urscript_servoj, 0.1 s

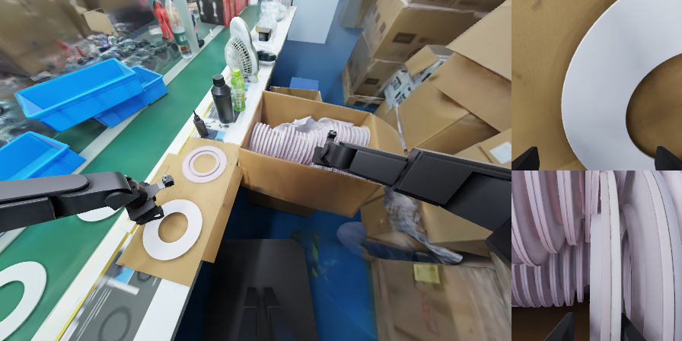R joints -46 39 78 -91 -90 -63 28, 576 -264 10, 40 -11 -91, -27 -96 0, 25. L joints 60 -76 -107 114 59 0 -53, 351 361 60, 0 0 -100, -77 -64 0, 69. Torso joints 40. Base. Camera 218 25 543, 50 0 -87, 0 -100 0
servoj([-0.7989, 0.6884, 1.3586, -1.5817, -1.5777, -1.1044, 0.4853]) # right
rq_move(191) # right
servoj([1.0490, -1.3259, -1.8728, 1.9851, 1.0332, -0.0070, -0.9164]) # left
rq_move(80) # left
set_torso([0.040])
set_base([0.000, 0.000, 0.0000])

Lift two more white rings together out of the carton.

servoj([-0.7989, 0.6883, 1.3558, -1.5796, -1.5777, -1.1125, 0.4865]) # right
rq_move(255) # right
rq_move(78) # left
set_base([0.000, 0.000, -0.0004])
